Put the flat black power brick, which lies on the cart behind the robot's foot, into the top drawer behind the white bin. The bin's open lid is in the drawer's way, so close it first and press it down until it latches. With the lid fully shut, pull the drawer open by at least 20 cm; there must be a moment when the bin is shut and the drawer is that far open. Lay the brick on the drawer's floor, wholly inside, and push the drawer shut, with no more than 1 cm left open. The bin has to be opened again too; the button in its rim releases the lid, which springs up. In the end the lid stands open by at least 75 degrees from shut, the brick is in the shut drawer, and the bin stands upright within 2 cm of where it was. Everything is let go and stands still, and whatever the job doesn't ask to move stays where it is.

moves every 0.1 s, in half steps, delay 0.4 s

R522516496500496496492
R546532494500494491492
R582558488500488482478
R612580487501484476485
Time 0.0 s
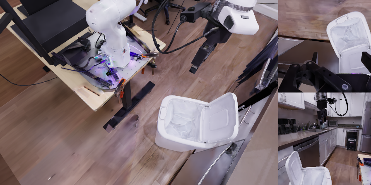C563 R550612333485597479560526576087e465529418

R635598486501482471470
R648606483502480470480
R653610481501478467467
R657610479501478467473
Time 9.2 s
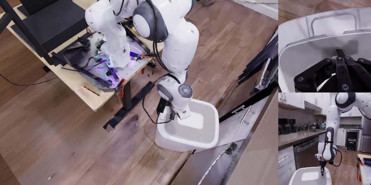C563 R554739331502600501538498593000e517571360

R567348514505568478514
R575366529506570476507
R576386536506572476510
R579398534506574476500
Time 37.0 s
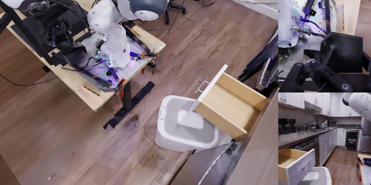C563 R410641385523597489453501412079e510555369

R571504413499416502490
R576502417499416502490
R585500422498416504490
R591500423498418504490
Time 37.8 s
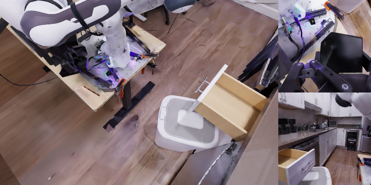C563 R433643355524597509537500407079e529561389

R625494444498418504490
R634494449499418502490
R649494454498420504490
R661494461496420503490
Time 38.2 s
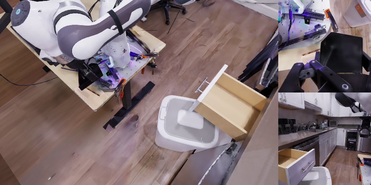C563 R451643345518597518573500432079e534564403

R669494472496428503490
R673492482496434503490
R674492489496442503490
R672492493496446503490e476496578
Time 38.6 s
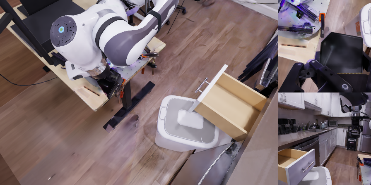C563 R474644338509597524595499468079e536566418

R674490494496448503490e474488561
R676490493497450501490
R679488492498452499490
R684486490498454499490
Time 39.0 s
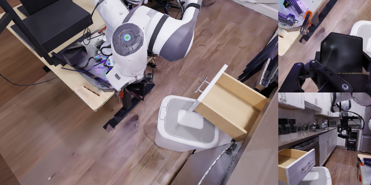C563 R502644336500597525600500501079e536569432

R686486491499456497490
R689484490499456497490
R690482493500460496490e485454463
R692480492500462496490e490454450
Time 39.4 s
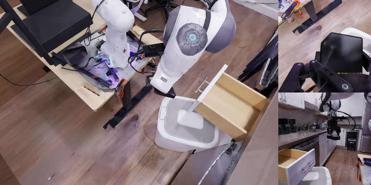C563 R529646336491597523596502529079e534571439

R694480489499466493490
R695480482499470493490
R698480482497472492490
R700480482497476492490
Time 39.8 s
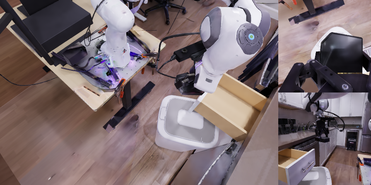C563 R556648338484596522585502552079e535572437

R697486488496478494490e519502400
R693490490496478494490e522514395
R649518490496484495490
R606542486493490496490
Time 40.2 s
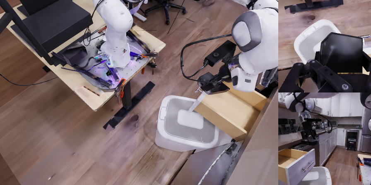C563 R584651339481596520574501567079e538573429

R560558479492498498490
R537568476490502497490
R525542477488504496490e505512489
R522510480488504496490e498496495
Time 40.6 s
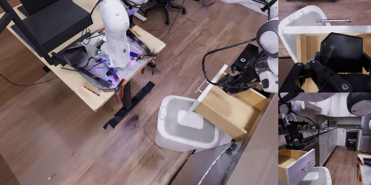C563 R606658341480596520565498576079e542578418

R522482482489504495490
R522466484490504493490
R520462483489506495490
R519462485489506495490
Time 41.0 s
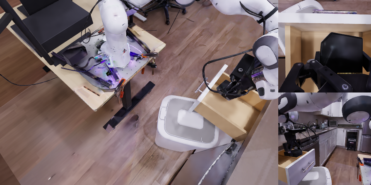C563 R608671340478596520565499576079e545583415

R513466488493504496490
R505472494
R501486498
R498498499
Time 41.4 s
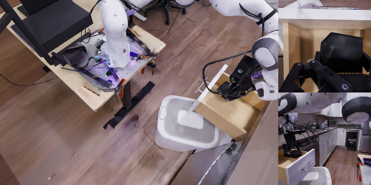C563 R610670339480596518565500576079e545582414

R497506501
R497510501
R497510501
R498508499
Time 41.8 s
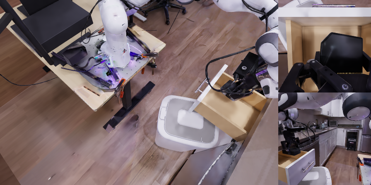C563 R611665338482597516566500575079e544580414

R496506498
R497504496
R497502496
hold
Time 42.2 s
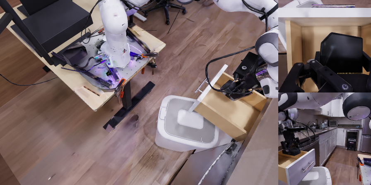C563 R611666338481597516566500575079e544580414

R499524497
R500548500
R500582500
R502608501
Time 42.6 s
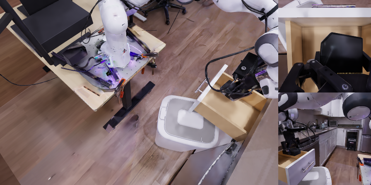C563 R611666338481597516566500575079e544580414

R503618499
R505618498e514546489
R505598498e511538488
R507580499
